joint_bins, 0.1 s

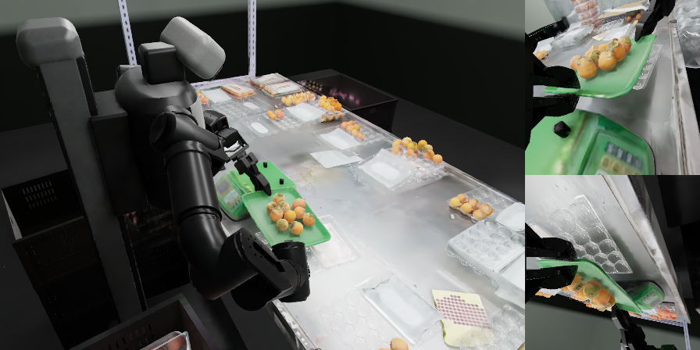R joints 33 -71 9 -112 66 -22 -14, 297 -207 84, 45 74 -49, 12 49 86, 6. L joints 4 30 -9 -117 -68 -51 -48, 358 53 109, 34 -62 -70, -7 73 -68, 5. Camera -179 -940 919, 39 75 -54, 89 -46 0

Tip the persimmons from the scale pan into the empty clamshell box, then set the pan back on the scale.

128 128 128 128 128 128 128 0 128 128 128 128 128 128 128 0
